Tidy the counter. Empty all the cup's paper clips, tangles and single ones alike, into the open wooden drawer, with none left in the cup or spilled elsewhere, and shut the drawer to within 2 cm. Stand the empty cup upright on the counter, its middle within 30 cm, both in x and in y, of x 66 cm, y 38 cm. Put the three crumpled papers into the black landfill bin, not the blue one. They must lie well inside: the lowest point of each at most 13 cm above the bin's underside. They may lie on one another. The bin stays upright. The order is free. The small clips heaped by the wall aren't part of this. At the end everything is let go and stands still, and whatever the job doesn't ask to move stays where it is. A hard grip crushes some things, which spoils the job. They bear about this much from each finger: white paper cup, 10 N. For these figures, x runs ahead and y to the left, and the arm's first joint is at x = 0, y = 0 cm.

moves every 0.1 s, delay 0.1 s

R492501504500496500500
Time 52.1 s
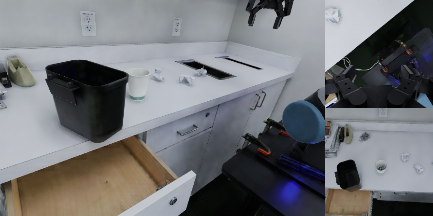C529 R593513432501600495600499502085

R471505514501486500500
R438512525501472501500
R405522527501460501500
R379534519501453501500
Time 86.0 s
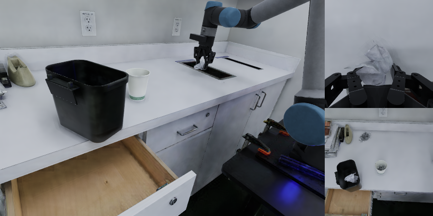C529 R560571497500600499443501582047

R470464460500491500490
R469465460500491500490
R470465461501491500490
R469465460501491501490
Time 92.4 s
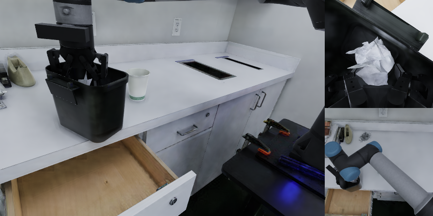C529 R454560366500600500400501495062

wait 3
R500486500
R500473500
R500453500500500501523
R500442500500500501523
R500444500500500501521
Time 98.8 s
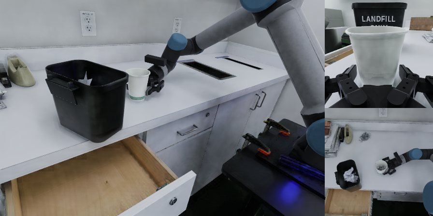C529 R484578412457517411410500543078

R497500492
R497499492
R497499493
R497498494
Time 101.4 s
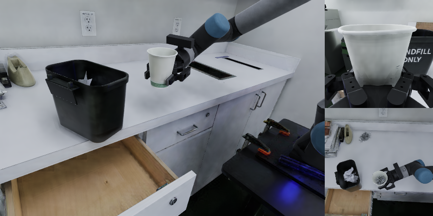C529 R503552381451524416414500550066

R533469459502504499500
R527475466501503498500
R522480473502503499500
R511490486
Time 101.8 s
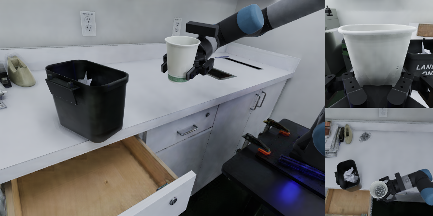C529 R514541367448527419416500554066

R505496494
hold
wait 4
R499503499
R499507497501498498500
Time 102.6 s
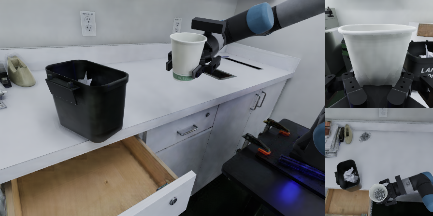C529 R516539365447528420417500555066

R499514492503496495500
R499522488505495492500
R499529485507494490500
R498535484509494488500
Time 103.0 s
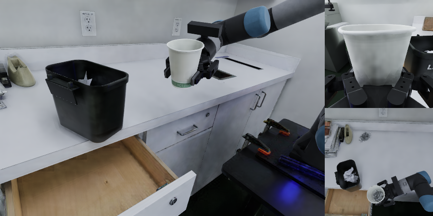C529 R515545362453535419414503551066

R496541483512494487500
R494545483514496486500
R491548484516497486500
R488549486517500487500
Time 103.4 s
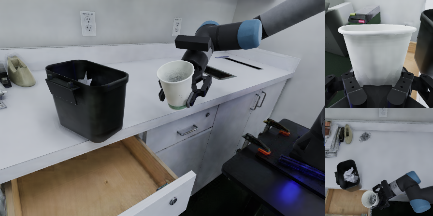C529 R514559356465553423412510547066

R485549487519502489500
R482547488520506491500
R479544489520509492500
R475540489519512495500
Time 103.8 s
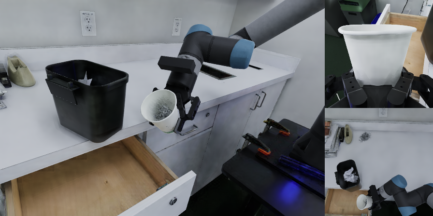C529 R508577351471574439415510552066

R473535489517514498500
R472529488516515501500
R473523487514517504500
R474517486512517506500
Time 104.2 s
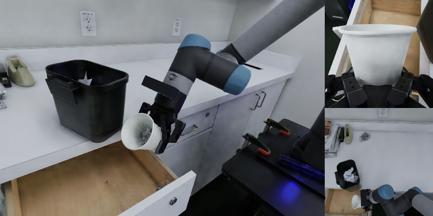C529 R499589347464585462426499567066

R476512486509517508500
R479508486506516508500
R483505486504515509500
R486502487503513509500
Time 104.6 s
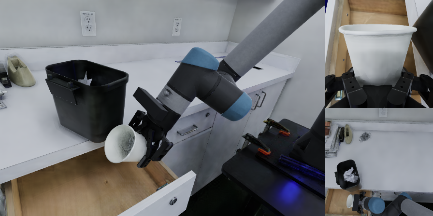C529 R490593342450585481442485580066

R489500489502511508500
R493500492501508506500
R496500495500505503500
R498500498
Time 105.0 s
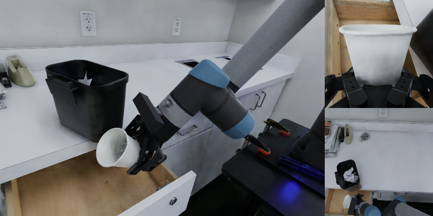C529 R487593338441580489455478586066

hold
hold
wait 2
R499504501503499497500
R499507501507498494500
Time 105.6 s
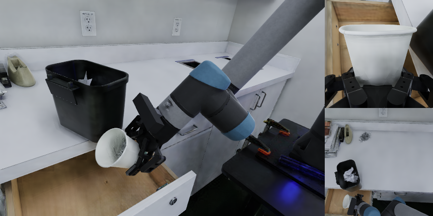C529 R487593337441580490456478587066

R498511500512495490500
R498513500514494488500
R498515500516493486500
R498516501516494486500
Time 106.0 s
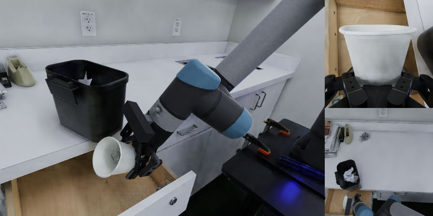C529 R486597338451587499448472581066

R498516500516493486500
R498515500516493486500
R499515500516493485500
R499515501516493485500
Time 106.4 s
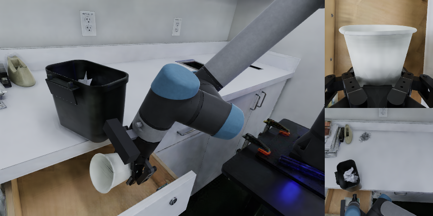C529 R485602338467594514436467570066

R498515501516493486500
R498514501516493486500
R498511500517493486500
R499507501517493486500
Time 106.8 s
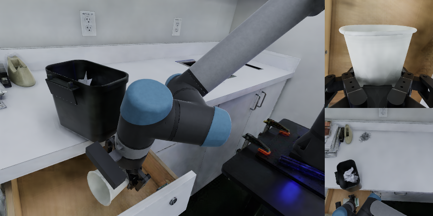C529 R485607338483594531425467557066

R499498501518493488500
R500491501518493489500
R500484501518492489500
R500482501518492489500
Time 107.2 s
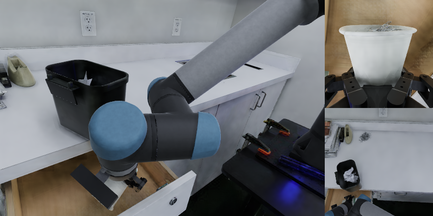C529 R485606338493586550415469543066

R500480501518492490500
R500481501519492490500
R500484501515494492500
R500488501512495493500
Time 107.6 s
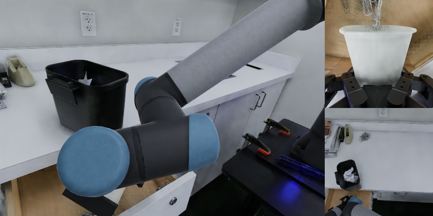C529 R485599339498574568408472527066

R501494500506498497500
R500498500503499498500
hold
hold
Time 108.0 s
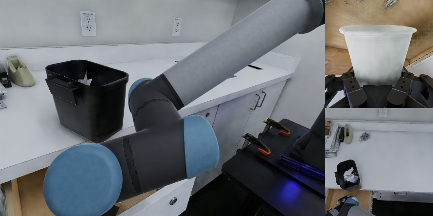C529 R485596339499568573406474523066

hold
hold
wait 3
R503499502496501502500
R505497503493503505500
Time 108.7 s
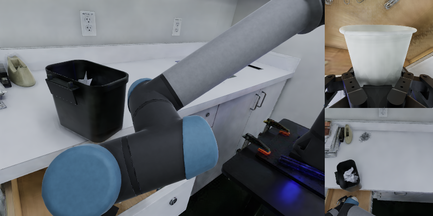C529 R485597339499568573406475523066

R509493506488505508500
R510490507485507510500
R511488508482508511500
R511487508482508512500
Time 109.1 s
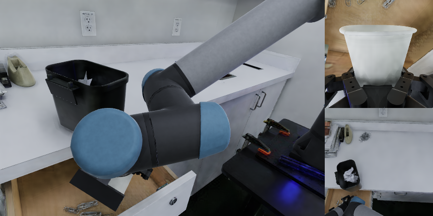C529 R488596341497578562410470533066

R511487508482508512500
R511487508482508512500
R511487508482508511500
R511486508482508511500
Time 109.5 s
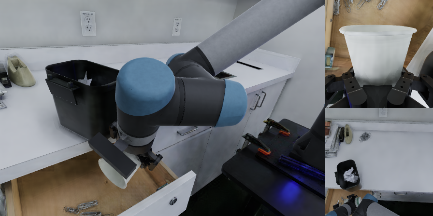C529 R492592343490589544419467549066

R511486509482508511500
R510486509482507512500
R511486510482507512500
R511486510482506512500
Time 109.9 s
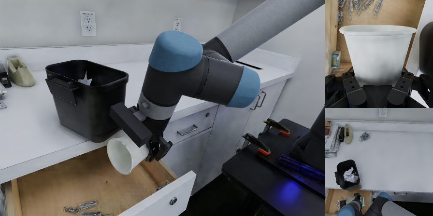C529 R496589346481595524428470563066

R511485511482506512500
R510485511482505512500
R510485512482504513500
R510485513482503513500
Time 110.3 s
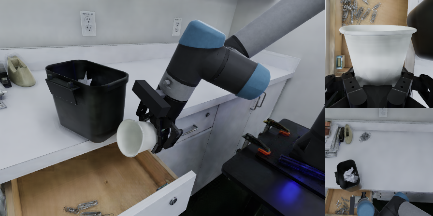C529 R500584349468595504437475574066

R510484514482502513500
R509483515482501513500
R509483516482500513500
R508483517482499514500
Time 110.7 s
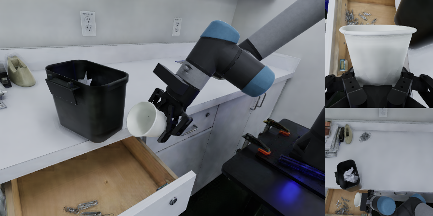C529 R503580354453587484442484580066

R508482519483497514500
R508482520483496515500
R508481520484495515500
R507482520484495515500
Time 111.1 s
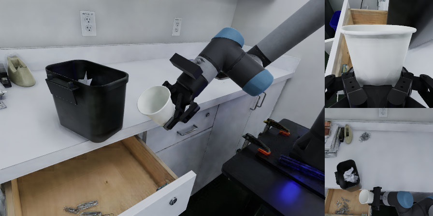C529 R506574361440571464441491581066

R507482520484495514500
R508483521484495514500
R508483521484495514500
R508484521484495515500
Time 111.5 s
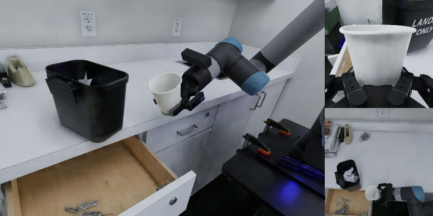C529 R508568368432551447437496578066

R508484521484495514500
R508484520484495514500
R507487517488496512500
R505489514491497510500
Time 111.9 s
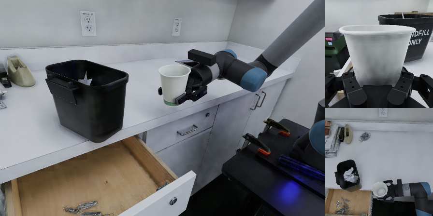C529 R511562376429526435433500574066

R503493508496499505500
R501495504498499503500
R500497500
R500498500
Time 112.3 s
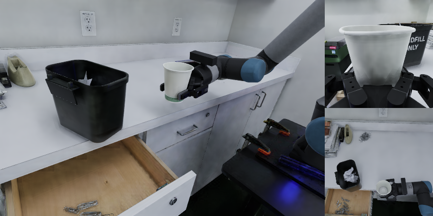C529 R512561378429517432431501573066

R500497500
R500498500
hold
hold
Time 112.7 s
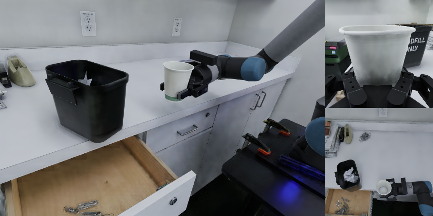C529 R512560378429517432431500572066

hold
R494503507
R481512523
R465526542
R456538554
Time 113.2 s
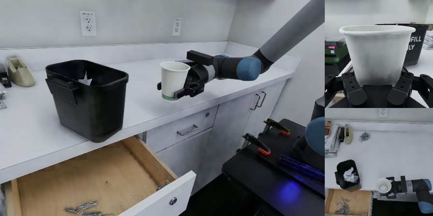C529 R508562383429517432431500572066

R459542552
R471533537
R487518518
R497506505
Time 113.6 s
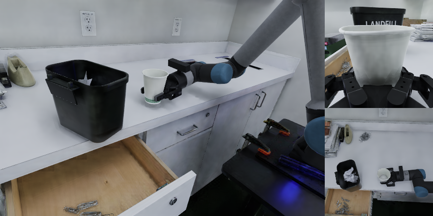C529 R496575399429517432431500572066

hold
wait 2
R500504500
R500506500
R500508500
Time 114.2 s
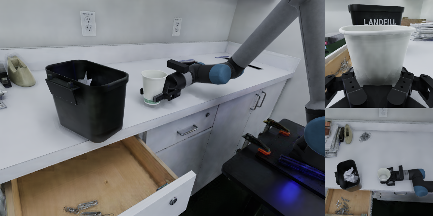C529 R495576400429517432431500572066

R500508500
R500506500500500499519
R500503500500500499519
R500501500500500500518
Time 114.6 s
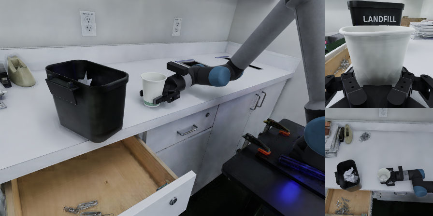C529 R495578400429517432431500572073

R500501499500500500506
hold
hold
hold
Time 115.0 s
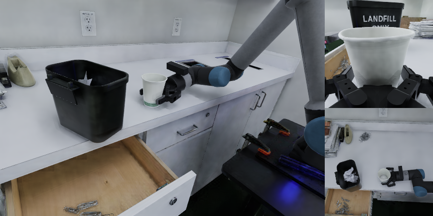C529 R495578400429518432431500573085

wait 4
R507495506501500499500
R514489513502500498500
R525480524505500496500
R530474531506500495500
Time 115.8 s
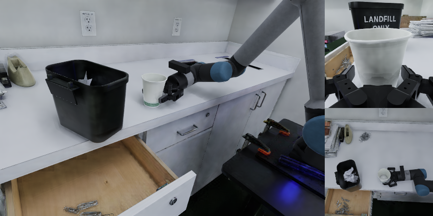C529 R498576402429520432431501572085

R536469531508501493500
R537468527509502492500
R537471510511505489500
R535473496512507487500
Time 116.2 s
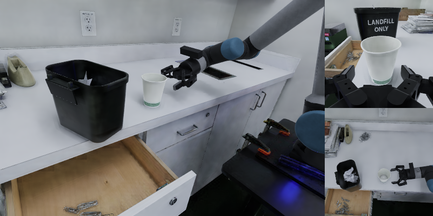C529 R511566411431532436432501574085

R533476484512509486460
R531476483511509486460
R531478482511509486460
R530478482511509486460
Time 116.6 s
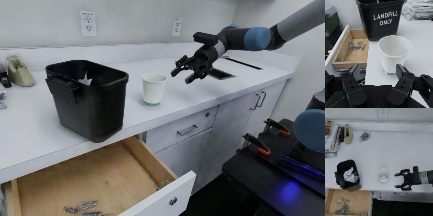C529 R523558406432553449440502580061

R525482485509507489460
R519486489507506492460
R510492494504503496473
R504496497502501498488
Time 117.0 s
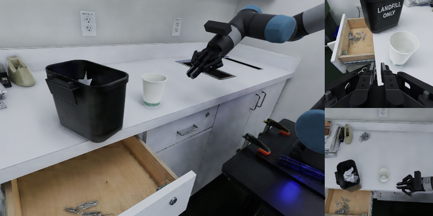C529 R531552401436566460448501585007

hold
hold
hold
R500500499
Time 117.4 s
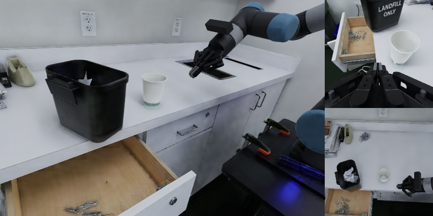C529 R532552401437567461448501585001

R499505495501500498499
R496512488501500496499
R494519481501500493499
R493525474501501492499
R493530469501501490499
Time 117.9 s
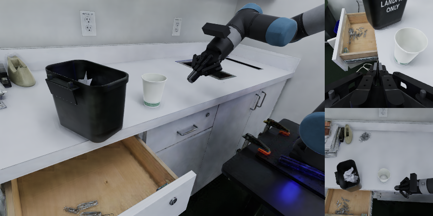C529 R530556396441571462448502585001

R492533464502502489499
R492535460503503489499
R493536456505505490499
R494537453505506491499
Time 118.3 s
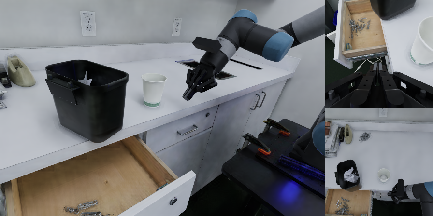C529 R527568383449579466451506587001

R496535450505507492499
R498533449505508494499
R501529448505509496499
R503526448505510498499
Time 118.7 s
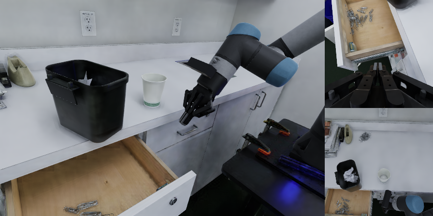C529 R525580365454585476460504591001

R506522448504511501499
R509519450503511503499
R512515452502511504499
R514511456500510505499
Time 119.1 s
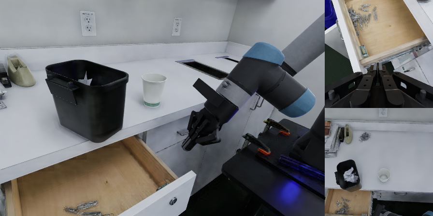C529 R527587347450585486472499596001

R515508460499509505499
R515505465498508506499
R514503470498508505499
R513502476498506505499
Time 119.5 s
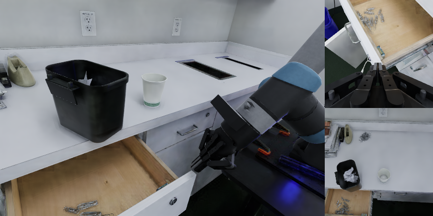C529 R532590333443582491483499599001

R510502483498505503499
R507501490499502502499
R503501496
R502501499
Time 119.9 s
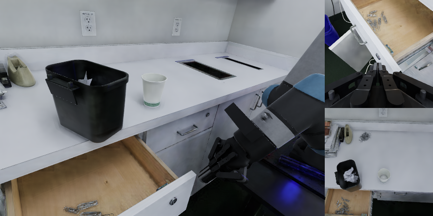C529 R535590327439579493489500599001

hold
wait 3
R499506500500503501499
R498512501500505501499
R498517501500507501499
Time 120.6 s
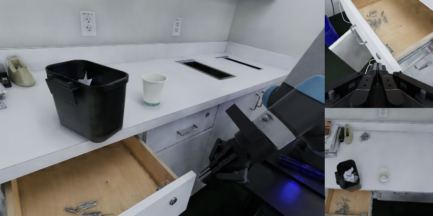C529 R535591326438579494490500600001

R498516501500506501499
R498515500500507502499
R497515500500507502499
R497516500500507502499
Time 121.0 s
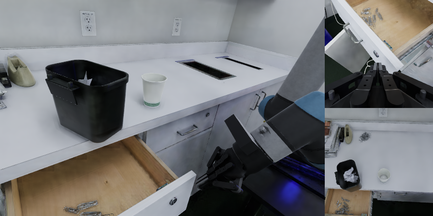C529 R534597327437577499499500600001

R497517501500506502499
R497516501500507502499
R497513501500506501499
R496511501500506501499
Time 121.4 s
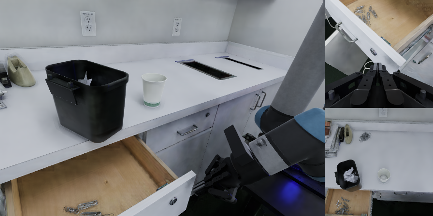C529 R534603327435576505507500600001

R495510503500505501499
R495507504500504501499
R495503505
R495500505500501501499
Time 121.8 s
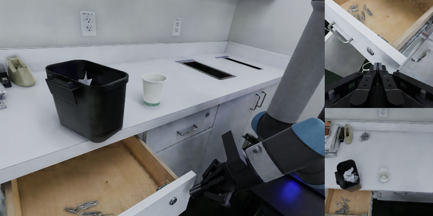C529 R532606328435576509513500599001

R494500505500502501499
R494500506
R493500507500503501499
R492500509500503501499
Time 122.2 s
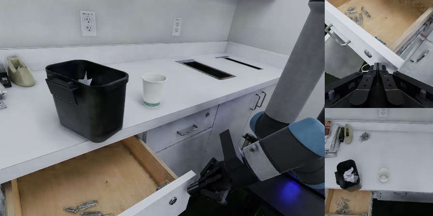C529 R531606330434575510515500599001

R491500510500504501499
R490500513500504501499
R488500514501505501499
R489500513501504501499
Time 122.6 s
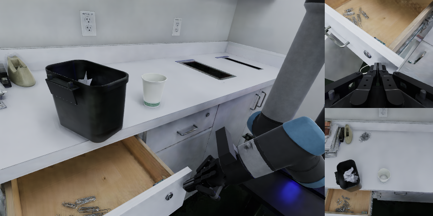C529 R528606333434574512519500598001

R489500513501504501499
R490500513500504502499
R490500513500504501499
R490500513500504501499
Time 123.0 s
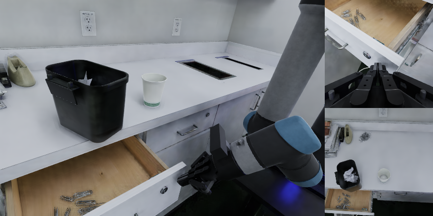C529 R525606337434573516523500597001

R489500514501505501499
R489500513501504502499
R489500513501504501499
R489500514500504501499
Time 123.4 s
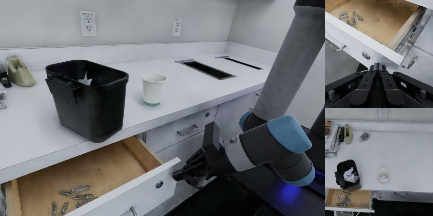C529 R522606341433572520528499596001

R490500513500505501499
R490499513501505502499
R489499513501504501499
R489499513501504501499
